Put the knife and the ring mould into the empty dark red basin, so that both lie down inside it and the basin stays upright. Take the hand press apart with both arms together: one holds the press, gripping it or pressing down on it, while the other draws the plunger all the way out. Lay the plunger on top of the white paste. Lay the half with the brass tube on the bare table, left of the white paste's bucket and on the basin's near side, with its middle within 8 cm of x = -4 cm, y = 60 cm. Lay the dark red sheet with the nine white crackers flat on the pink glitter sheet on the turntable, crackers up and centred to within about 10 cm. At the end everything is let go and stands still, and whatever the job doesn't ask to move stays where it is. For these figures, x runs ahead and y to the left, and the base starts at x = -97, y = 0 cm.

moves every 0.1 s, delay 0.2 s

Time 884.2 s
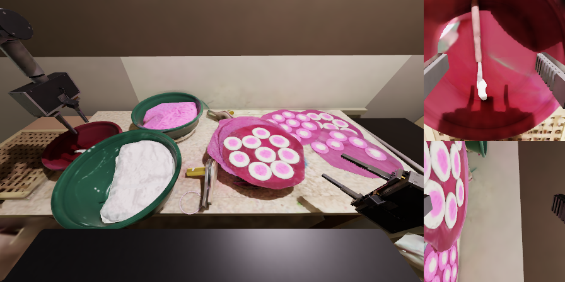C545 R590588310438503578499400502092e658552189 L370588358500600500500500400065e358540297 E500545

hold
hold
L509499503e503498502
L534494510502502500500e513491507
L566488517504504499500e527484513
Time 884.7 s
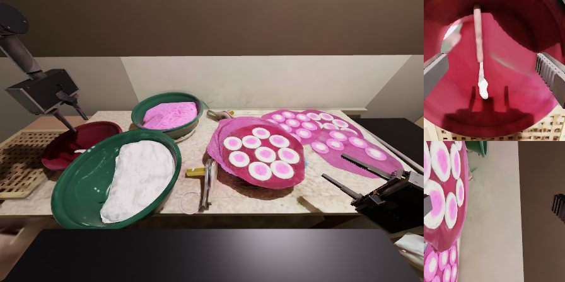C545 R590588310438503578499400502092e658552189 L370587358500600500501500400065e360538297 E500545

L595486517504506499500e541477517
L616488508504506499500e553472517
L627492493503506499500e561470513
L629500477500505500500e569469508
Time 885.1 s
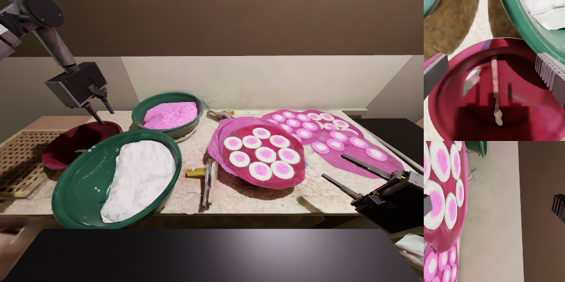C545 R590588310438503578499400502092e658552189 L402583364502600505495505400065e374531303 E500545

L619510462498502502500e572472502
L605519451498500503500e569477495
L585524449497499504500e562482490
L563525452497498504500e554487488
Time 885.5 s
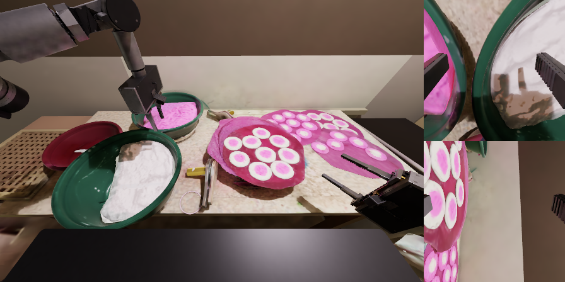C545 R590588310438503578499400502092e658552189 L455585352501600504492504400065e402519305 E500545

L541521462498497504500e538492489
L523514477499498503500e524496493
L508505491e509498497
hold
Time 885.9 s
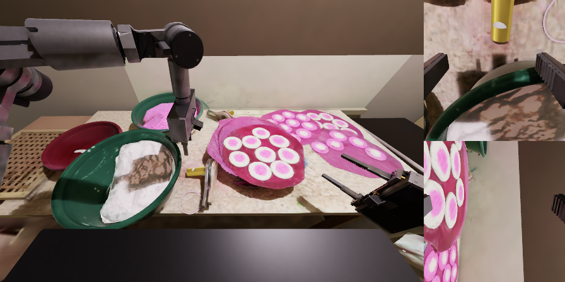C545 R590588310438503578499400502092e658552189 L480595334495600500495500400065e422514301 E500545

hold
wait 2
L507529500500501502500e511513505
L519582496500503505500e530536513
L521591489499504505500e533541511
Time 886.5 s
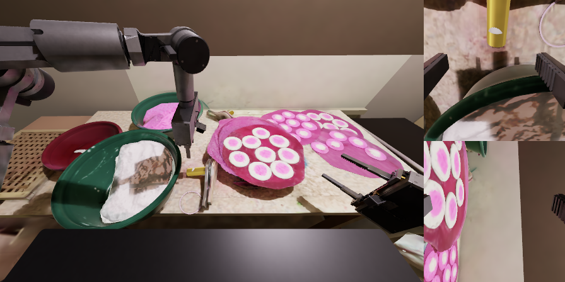C545 R590588310438503578499400502092e658552189 L481597333494600501495500400065e425515301 E500545

L511546491499503502500e517521505
L502509498
hold
hold
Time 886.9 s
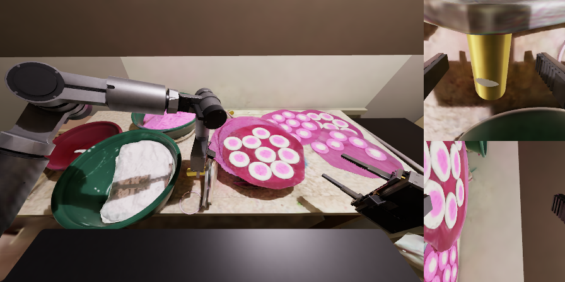C545 R590588310438503578499400502092e658552189 L487623330489599500491499400065e434526304 E500545

hold
L500503500500500500490
L500506500500500500490
L500506501501500500495
L500506500
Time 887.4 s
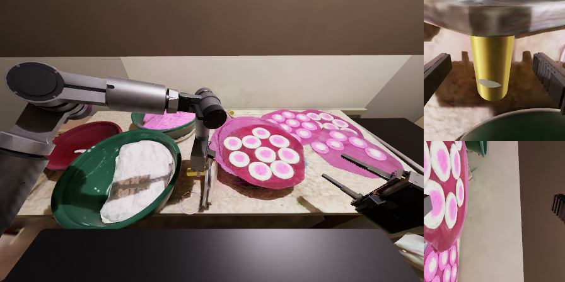C545 R590588310438503578499400502092e658552189 L487624330490599500491499400059e434526304 E500545

L501506500
L501505500
L500503500
L500503501
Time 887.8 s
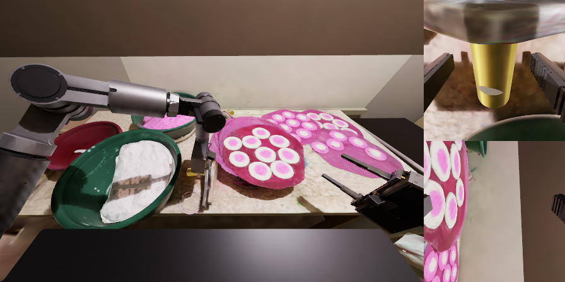C545 R590588310438503578499400502092e658552189 L487626331490599501492500400057e434527305 E500545

L500504500
L499504500
L499504500
L500505500
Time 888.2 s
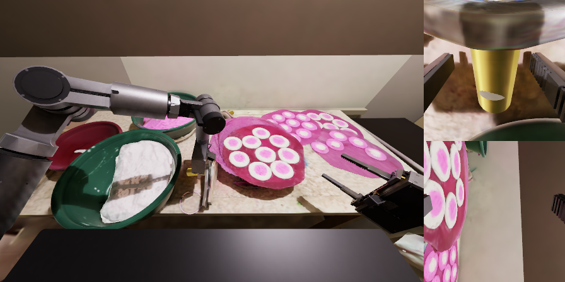C545 R590588310438503578499400502092e658552189 L487628331490599501492500400057e435528305 E500545

L500504500
L499504500
L499504500
L500504500
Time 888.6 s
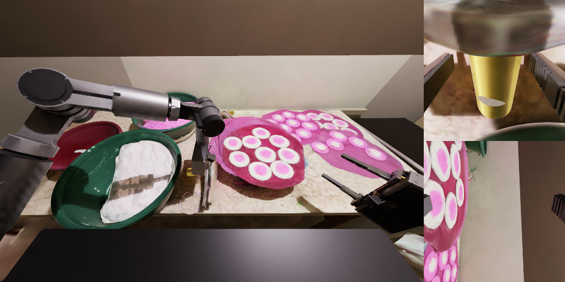C545 R590588310438503578499400502092e658552189 L487630331490599501492500400057e435528305 E500545

L500503500
hold
hold
hold
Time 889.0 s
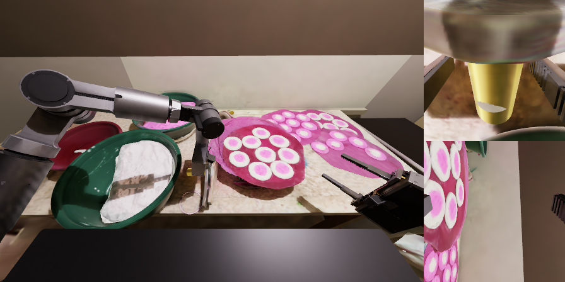C545 R590588310438503578499400502092e658552189 L487631331490599501492500400057e435529306 E500545

hold
L500500500500501500460
L500500500500501500460
L500500500500500500460
L500500500500500500466
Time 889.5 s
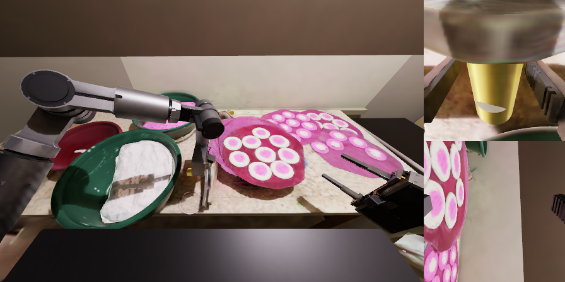C545 R590588310438503578499400502092e658552189 L487631331490599501491500400040e435529306 E500545

L500500500500500500466
L500500500500500500466
L496499496496499501490
L492497492493497501490
L492498491494498501490
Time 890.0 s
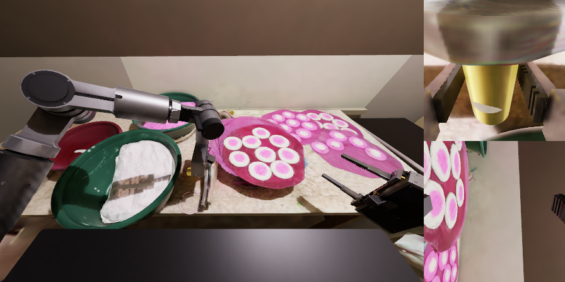C545 R590588310438503578499400502092e658552189 L487631330489599500491499400034e434529306 E500545

L491497491495496502490
L490496490494492503490
L492496491495491503490
L494496493496490503490
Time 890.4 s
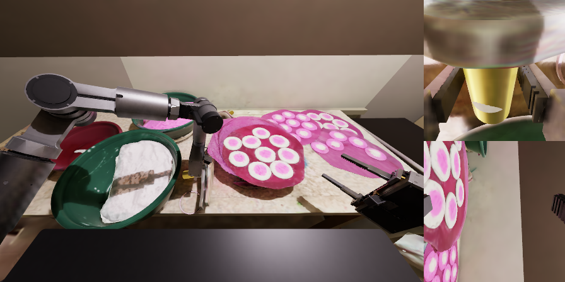C545 R590588310438503578499400502092e658552189 L483631327486599490498490401034e434531307 E500545

L496496494498490503490
L496495493499490503490
L497493492500490502490
L498492492502490502490
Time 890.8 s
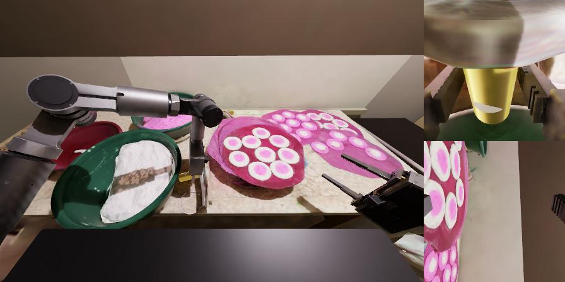C545 R590588310438503578499400502092e658552189 L480629324484597484514486402034e433531307 E500545

L500488490504491501490
L501485489506491500490
L502483489507493499490
L504481489508496498490
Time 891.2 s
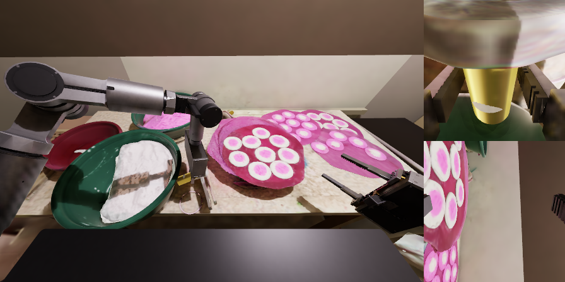C545 R590588310438503578499400502092e658552189 L480625320484598486530491405034e432525305 E500545

L507479492508498496490
L508479494507499495490
L510479497505501494490
L512479500504504493490
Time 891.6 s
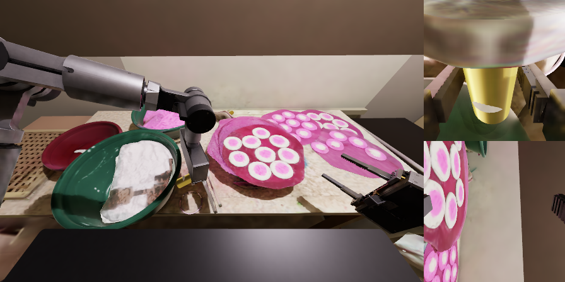C545 R590588310438503578499400502092e658552189 L482617315489599495536499407034e429514300 E500545

L512479503504505493490
L511480504503505493490
L509479505501506492490
L507479506500507492490
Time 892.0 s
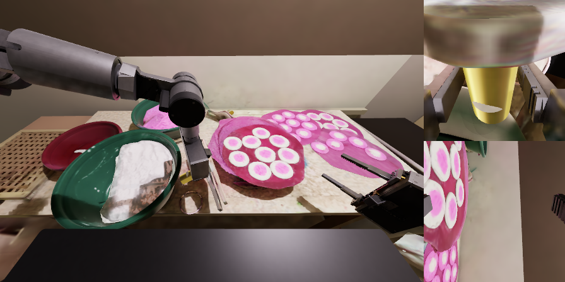C545 R590588310438503578499400502092e658552189 L487608315499600502532502405034e423508297 E500545

L502479506501507493490
L498478506501508494490
L494478505500507495490
L490480504500506496490
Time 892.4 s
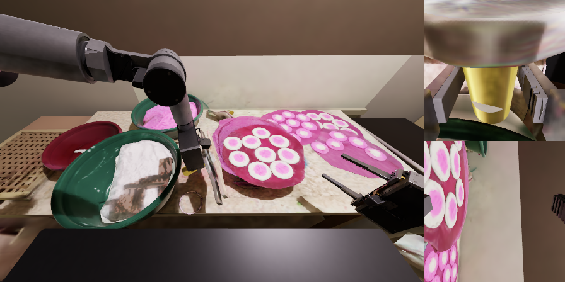C545 R590588310438503578499400502092e658552189 L489599317511599502521500402034e415506297 E500545

L488481503501506496490
L487482502501506496490
L484480502500506495490
L480477502500507494490
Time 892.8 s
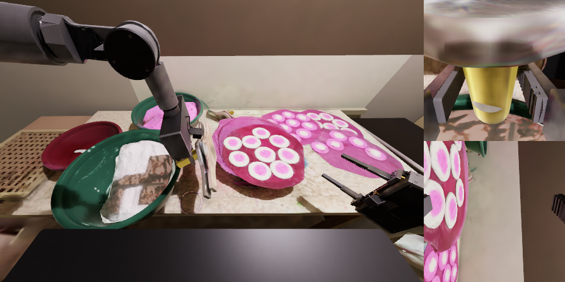C545 R590588310438503578499400502092e658552189 L484591319517598501512499401034e405506297 E500545

L488486502500504497490
L498497501
hold
hold
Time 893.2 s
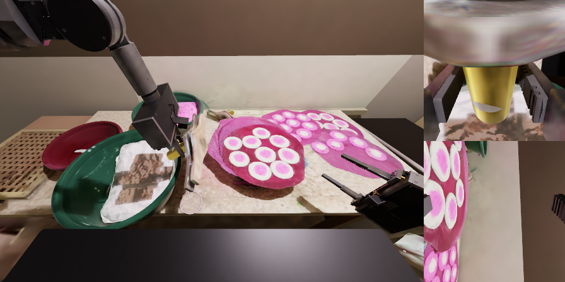C545 R590588310438503578499400502092e658552189 L479584320523597500505499400034e395507297 E500545

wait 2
R500498504501501499500e502501502
R502493514503502497500e507501511
R503488527504502495500e514500522
R501482537505502493500e519500533
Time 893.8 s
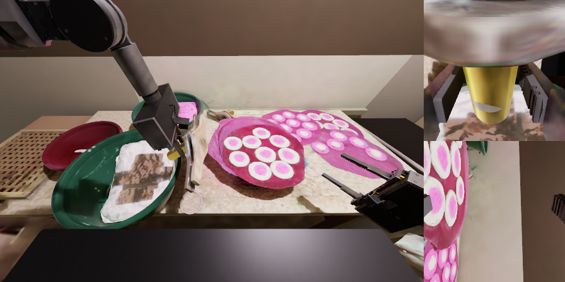C545 R590588311439503579497400501092e659552190 L479584320523597500504499400034e396507297 E500545

R496478543506503491500e521498543
R488476546505502490500e522497552
R479476543504500489500e519496558
R468477539503498488500e515495563
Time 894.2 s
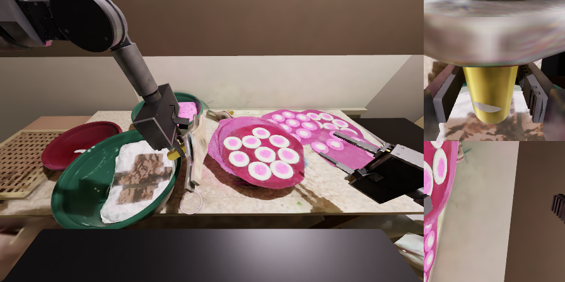C545 R590580328443504582485401494092e666552206 L479584320523597500504499400034e396507297 E500545

R458481530501496488500e509493566
R451485519500493487500e503493564
R446491508498491485500e498490563
R445496496497489486500e493490558
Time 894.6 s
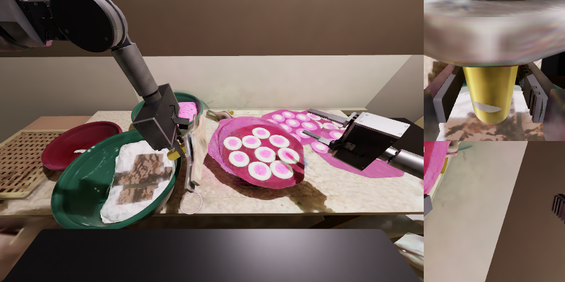C545 R576571343441512580467406490092e672550232 L479584320523597500504499400034e396507297 E500545

R450499488498489487500e490491549
R457500485498489489500e489491541
R469502485499491491500e490493529
R482502489499495495500e494496517
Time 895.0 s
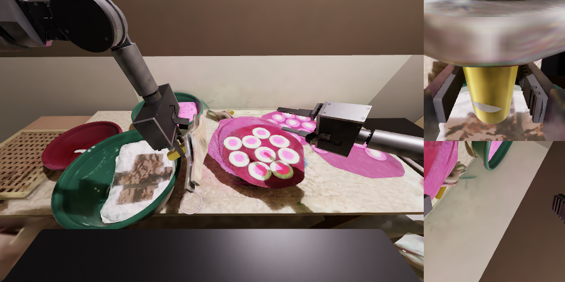C545 R554570342434528570450415486092e669546254 L479584320523597500504499400034e396507297 E500545

R494501496e498499507
hold
hold
hold
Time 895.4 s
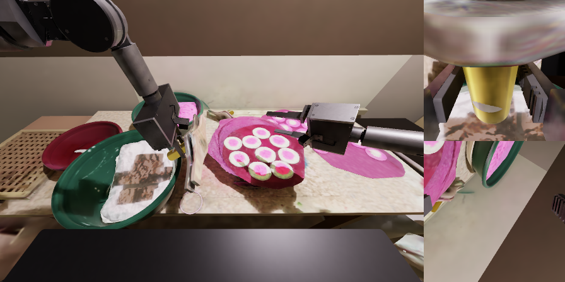C545 R548570338432533565445418484092e667544262 L479584320523597500504499400034e396507297 E500545

hold
R499500504499500499500e498499505
R495502513497500497500e493499517
R490505522495499495500e486500531
R481507525491498494500e479501543
R470507523487496495500e470503552
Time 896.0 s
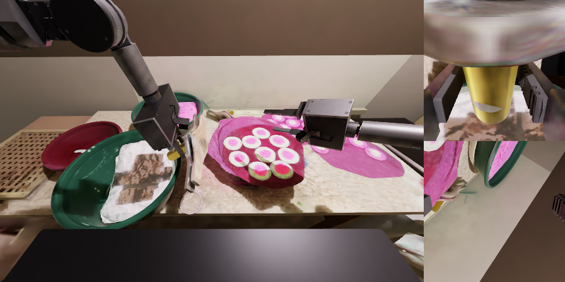C545 R546570342433537564442420485092e664544267 L479584320523597500504499400034e396507297 E500545

R458506514485491495500e462507556
R448504500483487497500e454511555
R441499484481483499500e449515551
R441495471481480501500e447517544
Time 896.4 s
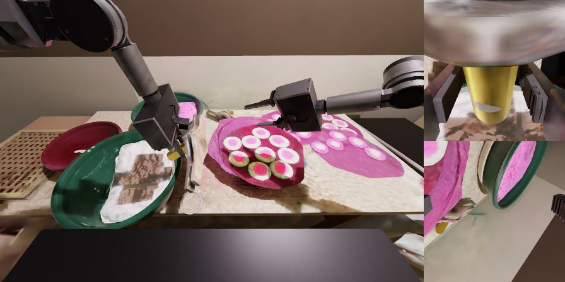C545 R532572350431553549437423495092e651546288 L479584320523597500504499400034e396507297 E500545

R446489465482480504500e450517535
R455486462484481505500e455516526
R467486468488484504500e464513518
R481490480493490503500e478507510
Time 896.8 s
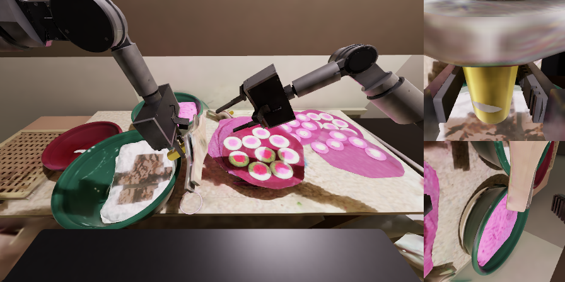C545 R509569338421560512440420498092e630553306 L479584320523597500504499400034e396507297 E500545

R493496492497496501500e493503503
hold
hold
hold
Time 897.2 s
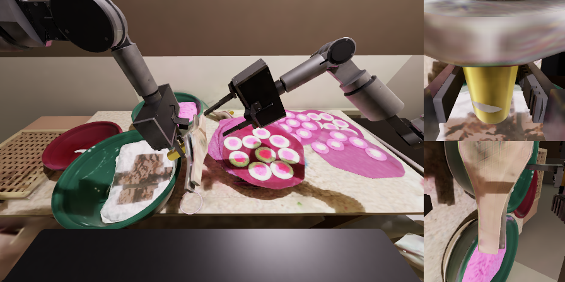C545 R502566331418558496442418498092e621556310 L479584320523597500504499400034e396507297 E500545

hold
R495504500499501500488
R490507500498502500488
R489508499497502500495
R493504499
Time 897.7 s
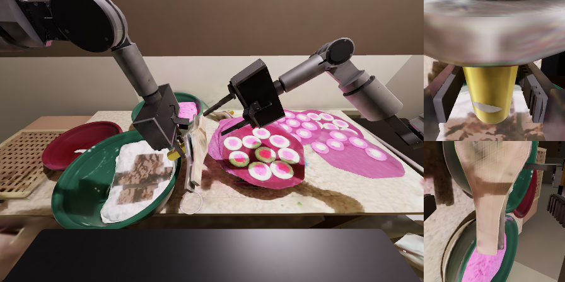C545 R500567332418557496443418499084e621556310 L479584320523597500504499400034e396507297 E500545

R493504500499501500500
R490507500498502500500
R489508500498502500500
R490507500
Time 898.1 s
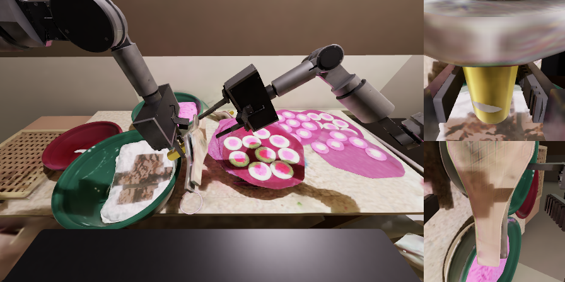C545 R497569331418557497443418503081e618557311 L479584320523597500504499400034e396507297 E500545

R491506499
R490506499
R490507500
R495504500499500500460
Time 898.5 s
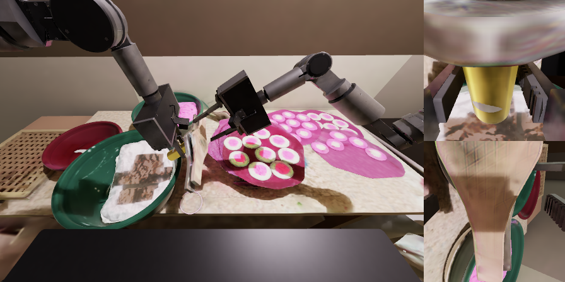C545 R492572331418557497443418505081e616558312 L479584320523597500504499400034e396507297 E500545

R499501500499500500460
R500500500500500500460
R500500500500500500460
R500499500500501500460
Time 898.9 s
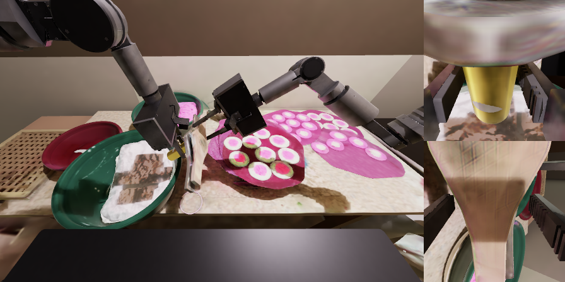C545 R491574331418557497443418505054e614559313 L479584320523597500504499400034e396507297 E500545

R500499500500501500460
R500500500499500500460
R504497500
R507494500
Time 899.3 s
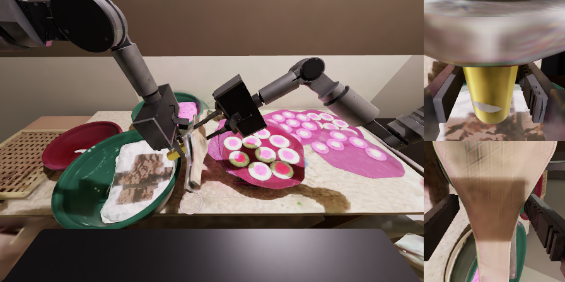C545 R491575331418558497442418505050e615559312 L479584320523597500504499400034e396507297 E500545

R516488501
R525483501
R532478501 L498501499
R536476502
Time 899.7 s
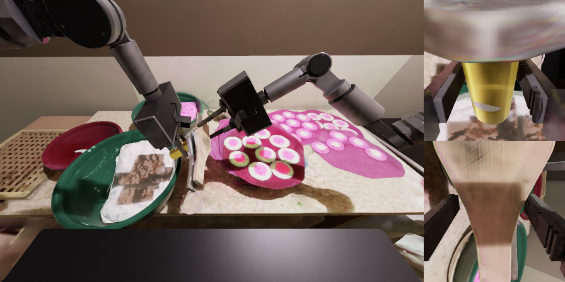C545 R495572331418557496443418507050e617558311 L480583320525597500503500400034e396506297 E500545

R537475503
R536474502
R521485501
R505497501
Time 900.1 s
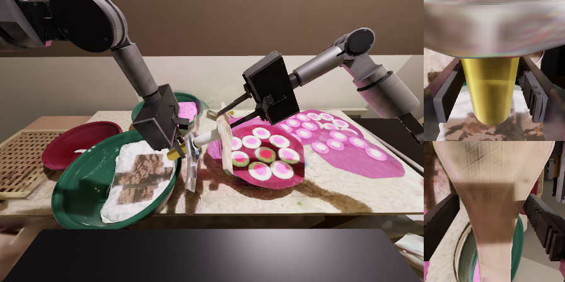C545 R510561331418557496442419506050e626554308 L479584320523597500504499400034e396507297 E500545

hold
hold
hold
hold
